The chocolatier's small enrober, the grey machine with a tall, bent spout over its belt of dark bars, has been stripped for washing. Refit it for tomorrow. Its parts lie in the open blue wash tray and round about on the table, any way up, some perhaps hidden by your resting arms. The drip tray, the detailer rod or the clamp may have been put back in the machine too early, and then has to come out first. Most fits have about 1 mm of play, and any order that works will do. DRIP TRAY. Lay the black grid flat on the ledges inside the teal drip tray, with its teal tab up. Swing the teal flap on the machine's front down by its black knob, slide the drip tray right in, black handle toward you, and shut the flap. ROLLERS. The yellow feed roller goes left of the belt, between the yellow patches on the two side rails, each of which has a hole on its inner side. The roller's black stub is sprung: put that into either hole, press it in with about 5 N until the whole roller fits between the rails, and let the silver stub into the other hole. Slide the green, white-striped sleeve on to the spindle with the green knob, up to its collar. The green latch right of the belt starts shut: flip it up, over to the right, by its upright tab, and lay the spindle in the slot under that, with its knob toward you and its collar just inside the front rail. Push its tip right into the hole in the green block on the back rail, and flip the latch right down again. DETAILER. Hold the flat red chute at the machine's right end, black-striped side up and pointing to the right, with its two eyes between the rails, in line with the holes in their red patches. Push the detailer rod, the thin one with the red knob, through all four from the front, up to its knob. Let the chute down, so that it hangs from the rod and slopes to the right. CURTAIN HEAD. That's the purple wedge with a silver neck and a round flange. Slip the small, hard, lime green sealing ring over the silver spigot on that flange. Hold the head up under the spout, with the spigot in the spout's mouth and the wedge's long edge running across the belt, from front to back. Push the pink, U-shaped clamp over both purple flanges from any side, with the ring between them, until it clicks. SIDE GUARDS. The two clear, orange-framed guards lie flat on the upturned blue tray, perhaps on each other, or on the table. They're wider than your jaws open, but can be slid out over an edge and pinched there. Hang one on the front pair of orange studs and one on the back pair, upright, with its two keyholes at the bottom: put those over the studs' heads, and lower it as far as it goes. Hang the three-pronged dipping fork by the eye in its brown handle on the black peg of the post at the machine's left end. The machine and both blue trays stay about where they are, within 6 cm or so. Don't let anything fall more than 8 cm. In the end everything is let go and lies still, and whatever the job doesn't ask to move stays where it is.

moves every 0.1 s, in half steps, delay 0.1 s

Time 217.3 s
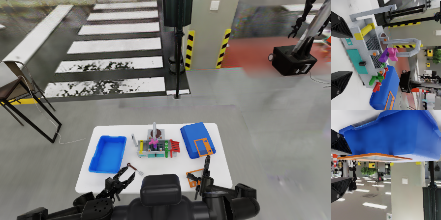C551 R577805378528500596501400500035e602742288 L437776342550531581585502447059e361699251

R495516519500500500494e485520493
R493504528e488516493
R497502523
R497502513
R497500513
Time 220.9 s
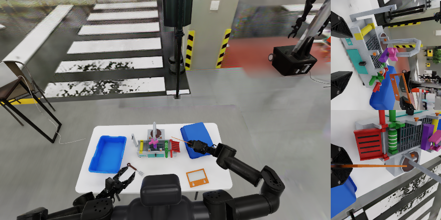C551 R530777396435562543529468590004e612713298 L437776342550531581585502447059e361699251

R440456537461472540497e444564573
R443460537462474539497e431564578
R456488529472482529497
R474510530482488519497
R489536520490494510497
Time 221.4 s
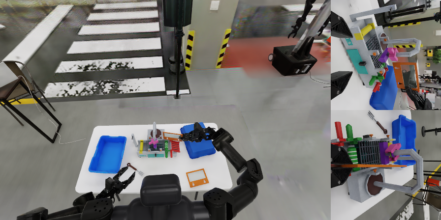C551 R519773401415551513514499599004e601724312 L437776342550531581585502447059e361699251

R496554518
R501534506
R500512497
hold
hold
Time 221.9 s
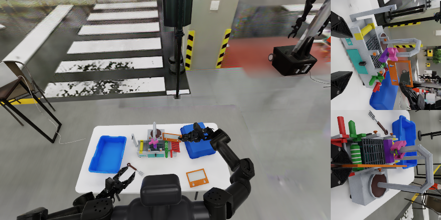C551 R518780403414550512515500599004e595728316 L437776342550531581585502447059e361699251

hold
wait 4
R479498504
R458498508
R444496509
R444498509500496500497
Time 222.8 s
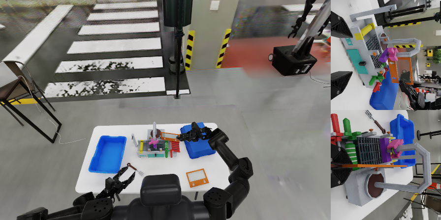C551 R512780405414550513515501599004e592729318 L437776342550531581585502447059e361699251

R449498510500492500497
R452500513500490500497
R459500516501486498497
R465500518501482498497
R468500521500484500497
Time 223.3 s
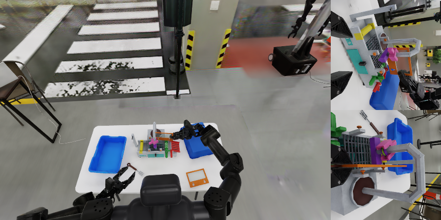C551 R500780407413550502503501600004e582730325 L437776342550531581585502447059e361699251

R469502519500486500497
R467504512501494498497
R465502505
R466502498
R465500495
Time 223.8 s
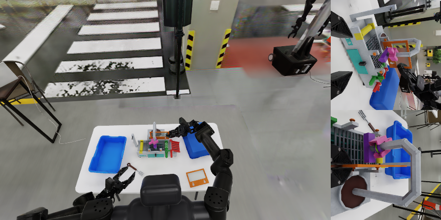C551 R492781410413550498498500600004e572729331 L437776342550531581585502447059e361699251

R474500497
R486498499
R486498499
R483500499
R480500499
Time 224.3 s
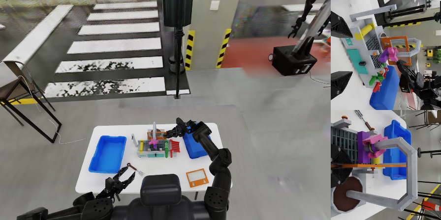C551 R488780409413550498498500600004e570729332 L437776342550531581585502447059e361699251

R481500498
R483500499
R487500500
R491500498
R497500500
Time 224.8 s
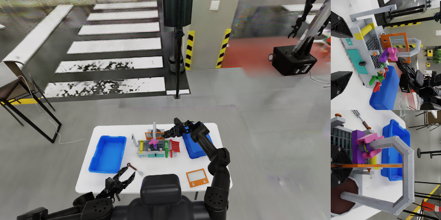C551 R485781409413550497497500600004e568730332 L437776342550531581585502447059e361699251

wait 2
R499500502
R499500504
R498500509
R497500510
R498500512
R499500514
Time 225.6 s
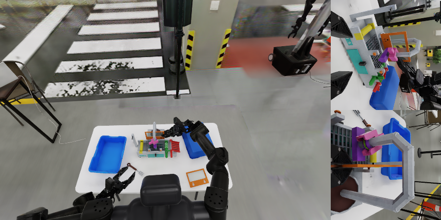C551 R485781411413550497497500600004e565729334 L437776342550531581585502447059e361699251

R500500513
R499498507
hold
hold
hold
